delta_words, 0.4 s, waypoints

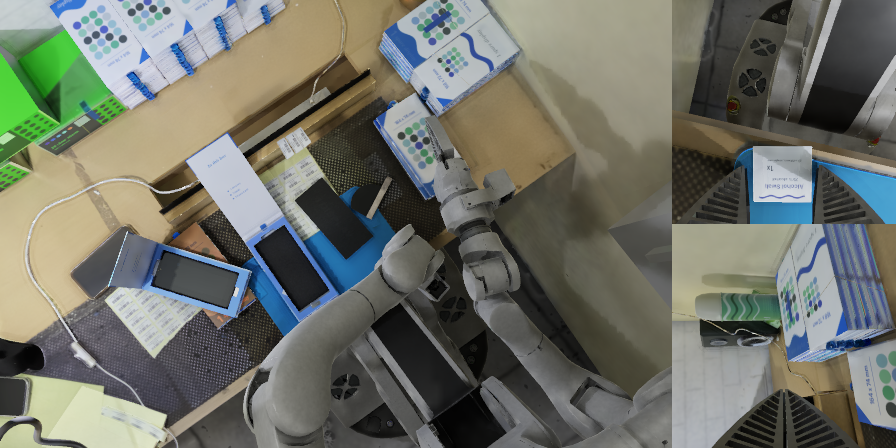R 192 1223 351, -24 35 91, 9 94 -33, 0. L 132 1381 83, 0 100 2, -66 1 -75, 57. Camera 1403, 0 99 12, 100 0 0

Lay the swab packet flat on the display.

R right 0 L left 1 down 3 tipaway 0 close 5
